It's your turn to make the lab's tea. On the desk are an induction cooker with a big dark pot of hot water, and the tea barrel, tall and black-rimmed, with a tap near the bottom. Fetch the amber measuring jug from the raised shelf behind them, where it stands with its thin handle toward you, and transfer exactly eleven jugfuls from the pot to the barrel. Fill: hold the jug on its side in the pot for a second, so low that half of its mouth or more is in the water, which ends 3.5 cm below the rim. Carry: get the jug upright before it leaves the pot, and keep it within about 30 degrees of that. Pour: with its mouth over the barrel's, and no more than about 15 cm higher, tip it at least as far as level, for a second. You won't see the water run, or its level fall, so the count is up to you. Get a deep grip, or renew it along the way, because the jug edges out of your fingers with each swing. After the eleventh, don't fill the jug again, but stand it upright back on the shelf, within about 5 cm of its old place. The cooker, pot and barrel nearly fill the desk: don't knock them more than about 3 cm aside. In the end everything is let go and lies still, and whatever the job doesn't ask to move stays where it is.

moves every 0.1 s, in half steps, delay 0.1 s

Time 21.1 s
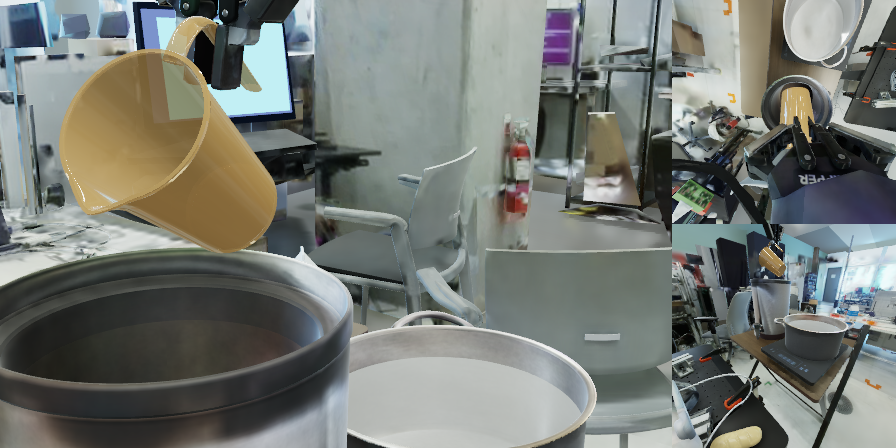C515 R480510372489599511588515455015e597460317

R504494480546508478490
R507496485534506483490
R505496488534506483490
R505498490536508479490
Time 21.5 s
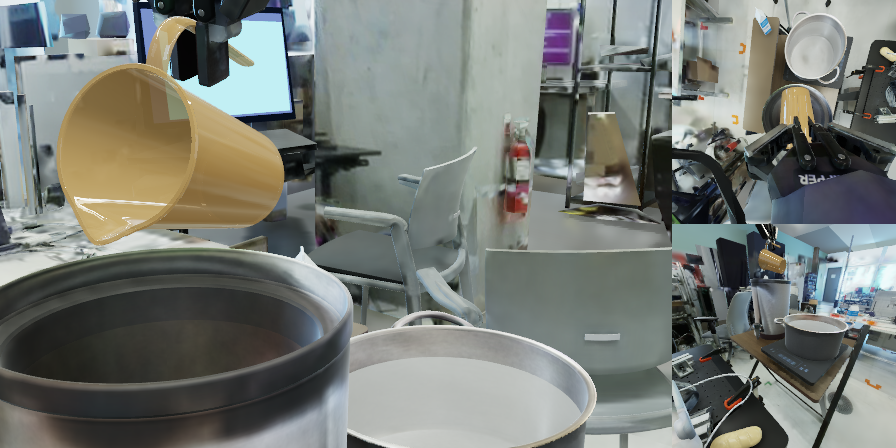C515 R480508369499595532588516455015e594461312

R503502490542510476490
R497502488546510476490
R493500489546510476490
R495500493546510476490
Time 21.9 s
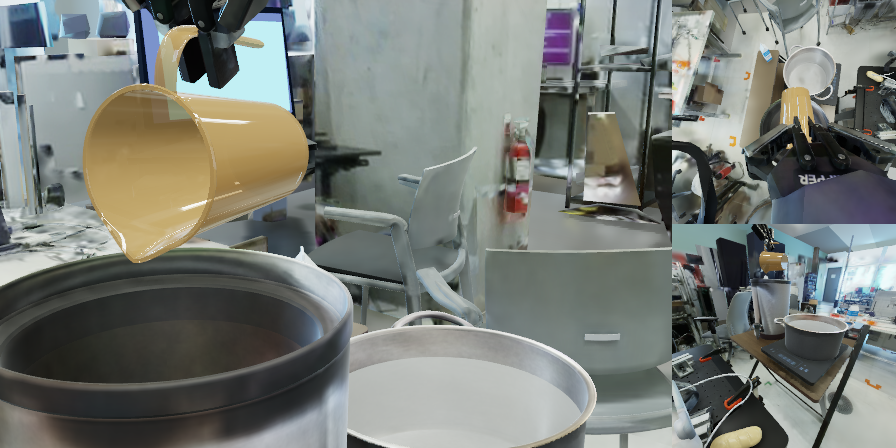C515 R481508368512584553588516455015e590462308

R494498497532506483490
R492500499519504492490
R496496502506502497490
R500494504
